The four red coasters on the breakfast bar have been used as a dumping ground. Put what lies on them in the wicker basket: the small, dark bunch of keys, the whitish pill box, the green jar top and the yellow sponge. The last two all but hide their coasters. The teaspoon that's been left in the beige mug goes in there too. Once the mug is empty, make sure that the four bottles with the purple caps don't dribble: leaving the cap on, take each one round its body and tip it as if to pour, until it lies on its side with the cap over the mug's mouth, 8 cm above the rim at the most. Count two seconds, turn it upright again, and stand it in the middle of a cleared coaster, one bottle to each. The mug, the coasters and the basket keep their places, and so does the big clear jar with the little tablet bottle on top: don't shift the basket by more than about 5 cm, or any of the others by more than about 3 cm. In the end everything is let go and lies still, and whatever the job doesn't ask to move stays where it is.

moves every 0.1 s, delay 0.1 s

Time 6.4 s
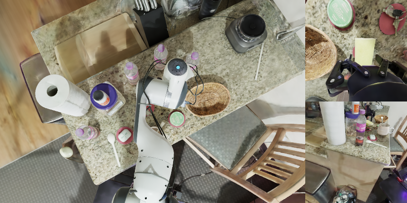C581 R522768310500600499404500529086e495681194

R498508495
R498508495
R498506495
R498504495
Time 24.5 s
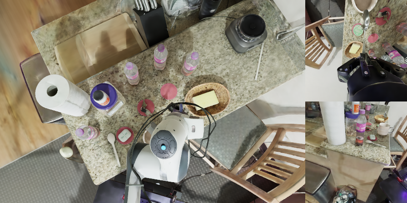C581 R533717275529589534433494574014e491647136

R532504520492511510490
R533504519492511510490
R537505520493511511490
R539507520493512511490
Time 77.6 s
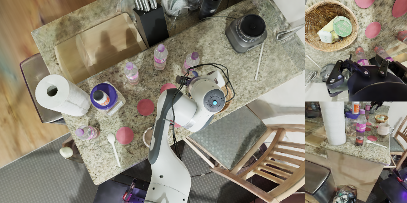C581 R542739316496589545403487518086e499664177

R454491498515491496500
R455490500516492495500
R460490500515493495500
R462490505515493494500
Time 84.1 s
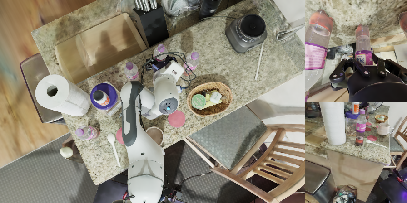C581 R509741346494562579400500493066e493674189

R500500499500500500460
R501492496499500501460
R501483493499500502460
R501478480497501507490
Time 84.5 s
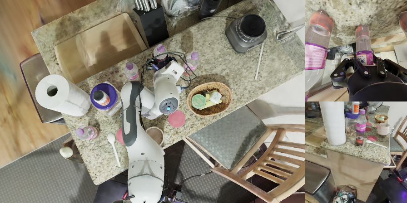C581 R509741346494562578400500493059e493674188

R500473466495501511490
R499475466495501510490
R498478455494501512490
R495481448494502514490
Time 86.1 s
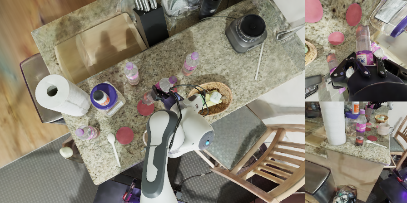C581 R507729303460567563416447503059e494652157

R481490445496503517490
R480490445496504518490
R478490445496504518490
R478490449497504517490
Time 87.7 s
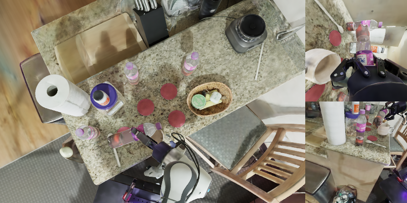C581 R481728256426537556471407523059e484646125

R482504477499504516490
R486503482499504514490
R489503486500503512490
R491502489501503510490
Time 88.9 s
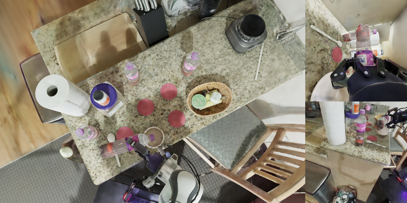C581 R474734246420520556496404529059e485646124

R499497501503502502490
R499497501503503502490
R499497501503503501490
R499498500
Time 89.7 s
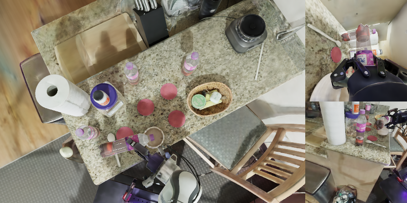C581 R474734246421517558499403526059e486646125

hold
hold
hold
hold
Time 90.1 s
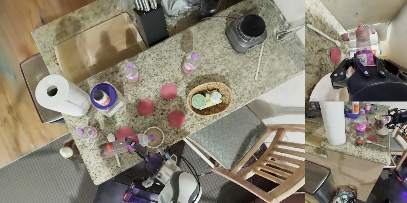C581 R474734246421517559499403525059e486646124

hold
hold
hold
hold
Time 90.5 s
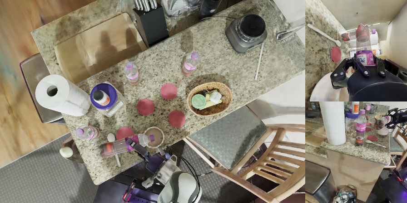C581 R474734246421517559498403526059e485646123

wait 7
R498495501501499497490
R497489501503498493490
R497483504506497487490
R498477505509496482490
R501476509511495478490
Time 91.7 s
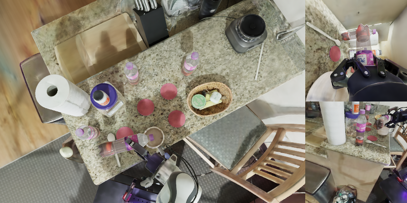C581 R473732247422520559493403524059e484646121

R505477512513494476490
R508482517514494474490
R511486520514494474490
R513491523513494474490
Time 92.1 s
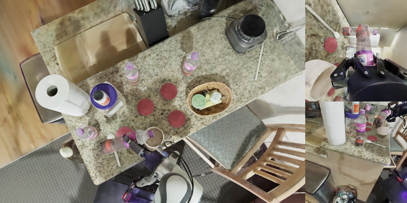C581 R474726250425529559474404514059e481647116

R515494525513493474490
R516496528513493474490
R517498530513493474490
R518501533513492474490
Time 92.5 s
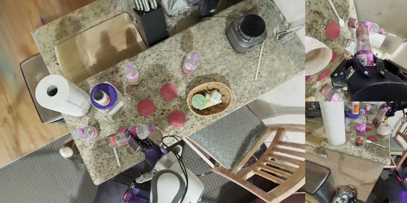C581 R478721256432540561449414499059e480647116

R519503534512492474490
R520505536512492474490
R520506538512492474490
R518507539512492474490
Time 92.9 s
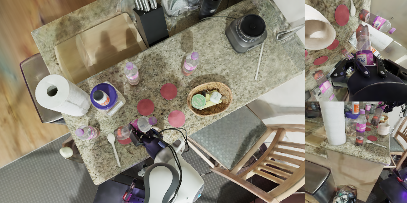C581 R483720264440548564430430487059e480647119

R517509539512492473490
R515511539512491473490
R513512538511491473490
R511515538511491473490
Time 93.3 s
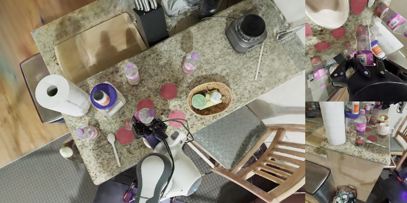C581 R487721272448554567417449477059e481646124

R510516538510491473490
R507519538510491473490
R506519537509491474490
R505516529506492481490
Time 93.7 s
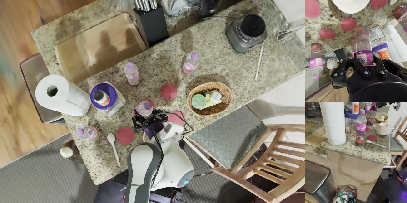C581 R489724281460559570408476468059e483646132

R505517526505493484490
R506516523504494485490
R506516521504494486490
R503513518503495490490
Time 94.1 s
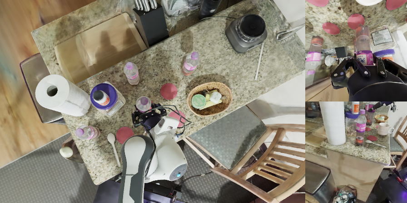C581 R489728287466561572407491463059e484647137

R503513514503496493490
R503512512502496495490
R504513510502497496490
R503513510502497496490
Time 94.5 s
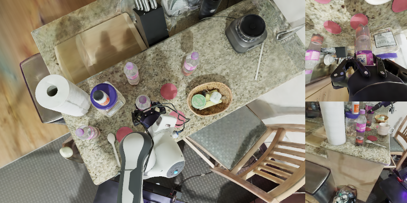C581 R489731288467562572408496461059e484647140

R503514510502498496490
R503512510501498496490
R502510509501497497490
R502507509501497497490
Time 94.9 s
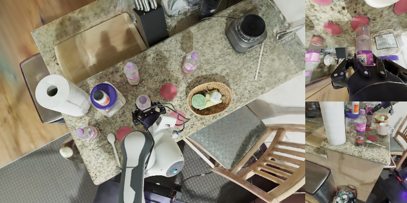C581 R489733288468562572408497461059e485647141

R503505509502497497490
R503504509502497497490
R503504509502498497490
R503504508
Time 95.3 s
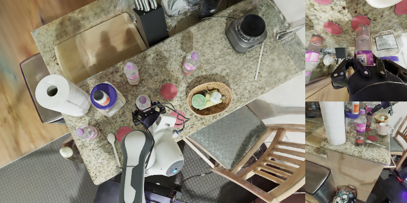C581 R489734289468562572408498460059e485647142

R502503506
R501502504
hold
hold
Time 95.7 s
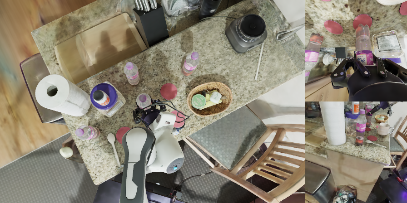C581 R490735291468562572409500459059e485648144

R500498498
R500499498
R500499498
R500499498
R500499497
R500499497
R500499497
R500499497
R501503498
R501507498
R501510498
R501513498
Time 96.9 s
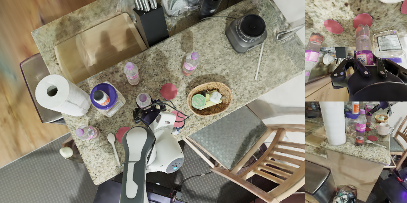C581 R490735291468561573408500460059e486648145

R501515499
R501514500
R501513500
R501512501
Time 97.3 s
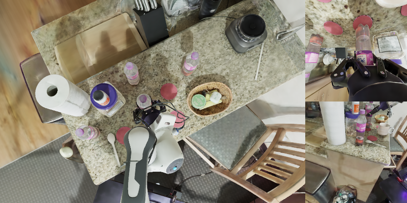C581 R490737291468561573408500460059e486648145

R501510501
R500509501
R500507501
R500507501
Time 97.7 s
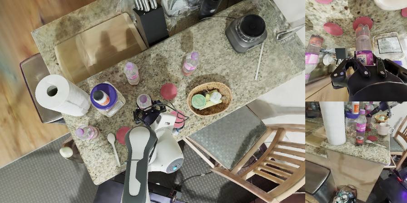C581 R490738291468561573408500460059e486648146

R501506501
R501506501
R501506501499499500528
R500505501499499500528
R500503501499499500528
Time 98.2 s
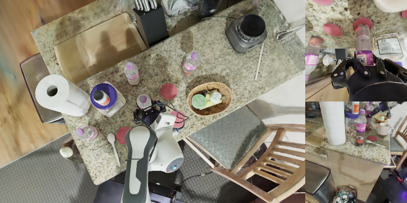C581 R490739291468561572409500459062e486648146

R500501501500500500521
R500500501500500500513
R500501501500500500505
hold
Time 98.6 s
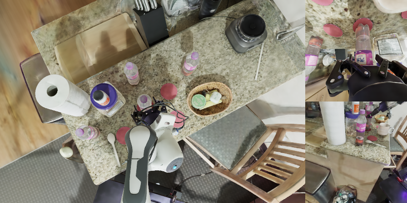C581 R490740291468562572409500459086e486648147

hold
R504494493
R507488486
R511480477
R512474468
R515474462499499501500
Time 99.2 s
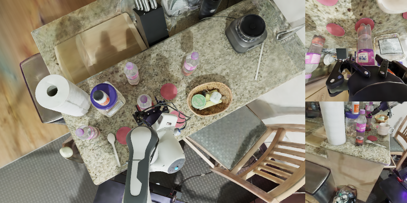C581 R493737290469561573408502460086e486648145

R517477458
R526485461498497502500
R534493466498497502500
R531498473497497503500
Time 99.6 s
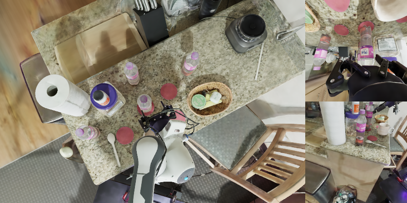C581 R499731284469561573409503459086e485647137

R532501485497498502500
R533502495498498502500
R525501501
R526500514498500502500
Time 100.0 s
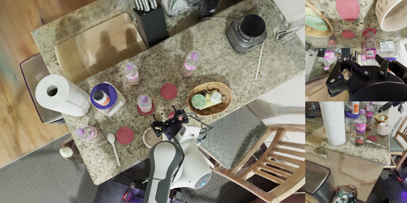C581 R512730280467562572409501458086e487647136

R526501525
R527500532498501502500
R528501538497503502500
R528501541497504502500
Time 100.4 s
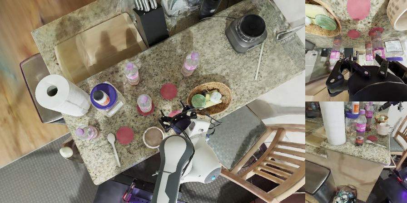C581 R519730284468562572409502459086e490647141

R527501542498505502500
R528501543498505502500
R530502544498506502500
R531502544498506502500
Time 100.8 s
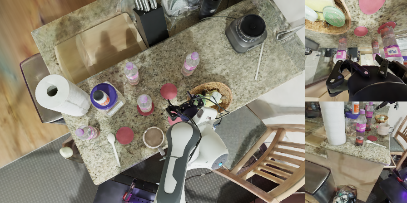C581 R528729296471562573407500463086e495651152

R532501544499507501500
R532501545500507501500
R530500543500507501500
R521500532499505501500
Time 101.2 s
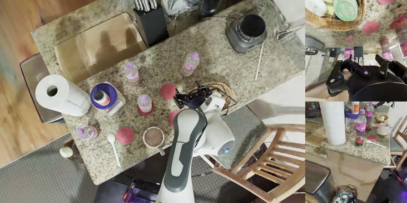C581 R537730308475562575405500468086e500655162

R518501529499505501500
R515500526499504501500
R514500525499504500500
R512500523499504500500
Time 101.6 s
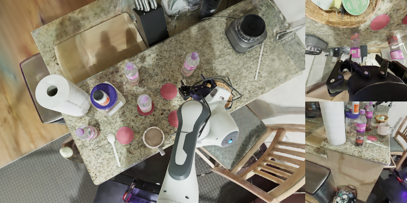C581 R542730316477561576404500471086e503659168

R509501519499504500500
R506502516499503501500
R503502514
R502503514
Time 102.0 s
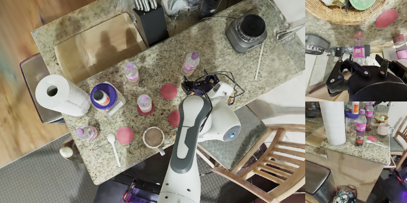C581 R546730321479561576404500473086e504662172

R501503513
R500503513499502500500
R499503512
R498502509
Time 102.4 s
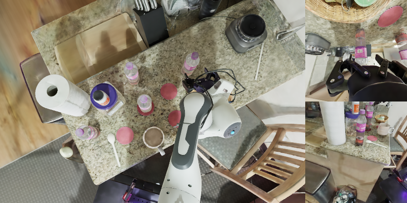C581 R547731323479561577403500474086e505664175

R498501507
R498500504
R498500503
R498500502
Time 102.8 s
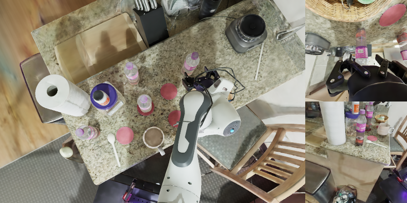C581 R547732325479561577403500474086e506665176

R498500502
R498500502
R498500502
hold
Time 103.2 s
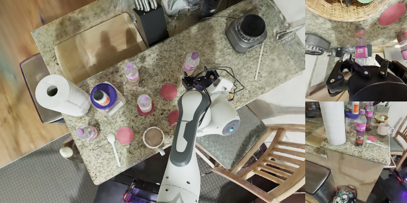C581 R546731325480561576403500475086e505665176

hold
hold
hold
hold
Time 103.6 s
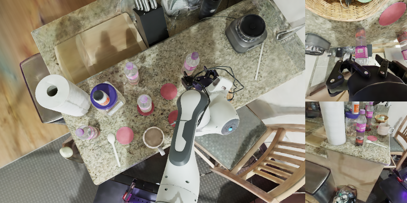C581 R546732326481562576403500475086e505665177

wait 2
R498507508
R496513516
R496513516
R496515519
R497514519
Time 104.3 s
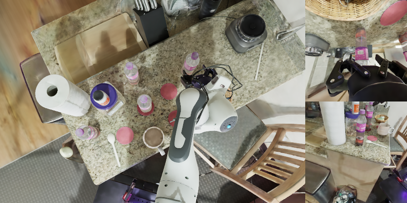C581 R545734328480562576403500475086e505667179

R498512518
R498509516
R498507514
R498505512
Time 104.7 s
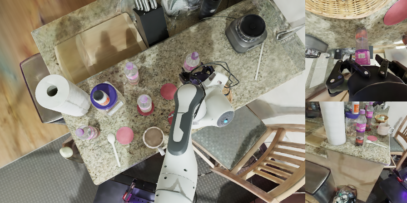C581 R545739332480562576403500475086e506671183

R498504511
R498504510
R498504510
R498504509
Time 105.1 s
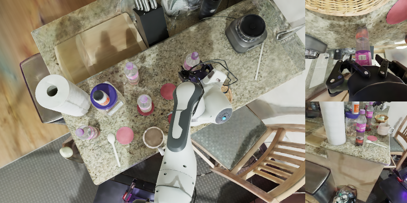C581 R544740335480562576403500475086e506673185

R499503507
R499501505
R500500503
R500499502
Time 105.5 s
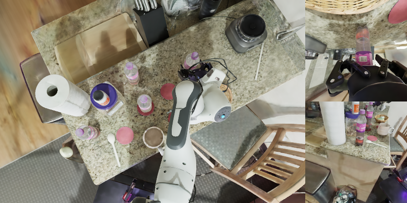C581 R544741336480562576403500475086e506675186

R499499502
R499499502
hold
hold
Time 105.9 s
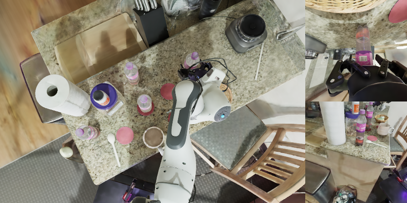C581 R544741337481562576403500475086e506675186

hold
hold
hold
R501499499500500500460
R501499499500500500460
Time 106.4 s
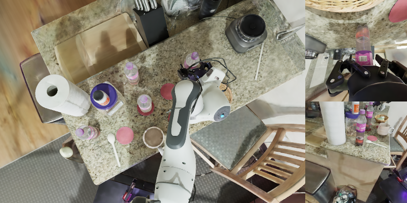C581 R543741337481562576403500475085e506675186

R500499499500500500460
R500499499500500500460
R499500499500500500460
R499500499500500500460
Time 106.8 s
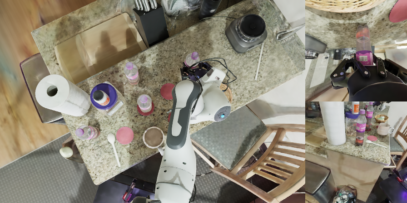C581 R544741337481562576403500476059e507675186

R498490497500500501460
R497480494499500502460
R492473482498501507490
R487466469497502511490
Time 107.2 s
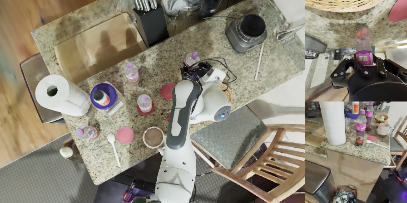C581 R544741337481562576403500476059e507675186

R485468463496501512490
R483472452495501514490
R481475446494502516490
R480477441494502517490
